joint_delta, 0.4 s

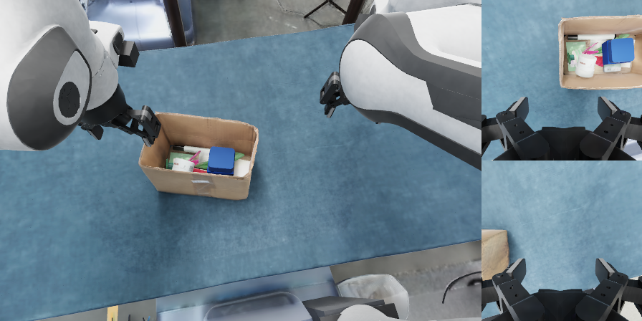R joints 7 -23 -8 -146 -4 123 -26, 406 -263 262, -1 0 -100, -31 -95 0, 85. L joints -14 -17 2 -141 1 124 -40, 428 157 269, 1 0 -100, -31 -95 -1, 85. Camera 148 3 758, 38 -8 -92, -17 -98 1

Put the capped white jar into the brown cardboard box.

R500498500499500500500499 L503507499504498502503501
